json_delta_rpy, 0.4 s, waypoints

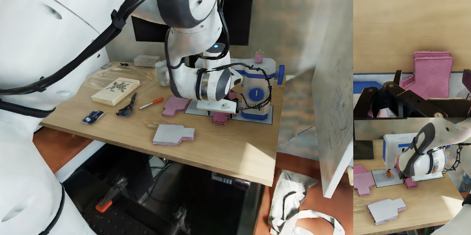R 687 -4 32, 26 6 -96, -21 98 0, 88. Camera -14 -303 610, 64 48 -60, 53 -84 -11

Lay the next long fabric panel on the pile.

{"arm": {"position": {"x": -0.9, "y": 2.0, "z": 0.1}, "grip": 0.84}}
